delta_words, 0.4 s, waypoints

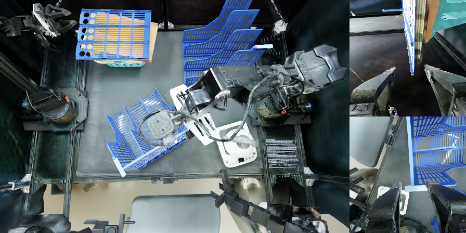R 29 512 81, -23 95 -22, -51 7 86, 37. L -437 692 588, 99 5 14, -5 100 1, 42. Camera 862, 1 98 22, 100 -1 0

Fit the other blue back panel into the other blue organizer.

R right 0 tipaway 0 open 1 L right 38 down 11 away 4 tipaway 1 tipright 3 close 8
